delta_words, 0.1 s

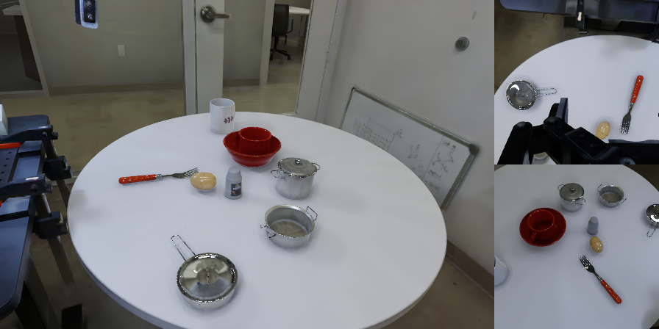R -242 79 523, -8 99 -15, -50 9 86, 88. Camera 450, 3 51 86, 100 -6 0

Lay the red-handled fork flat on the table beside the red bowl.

R right 49 down 39 near 25 tipnear 11 cw 5 tipright 5
